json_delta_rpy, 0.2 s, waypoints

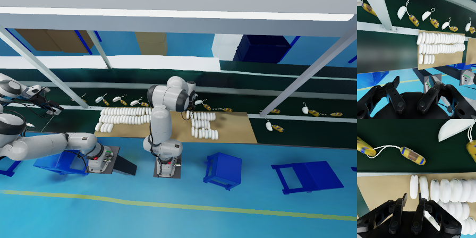R 458 -464 62, -18 0 -98, -2 -100 0, 39. L 250 579 305, 0 -31 -95, 0 -95 31, 90. Camera -237 -406 1084, 51 3 -86, 6 -100 0

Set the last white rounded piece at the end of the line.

{"right": {"position": {"x": -3.3, "y": 1.0, "z": -22.0}, "rotation": {"roll": -0.1, "pitch": 0.1, "yaw": -0.1}, "grip": 0.44}, "left": {"position": {"x": -0.2, "y": 0.2, "z": 0.0}}}
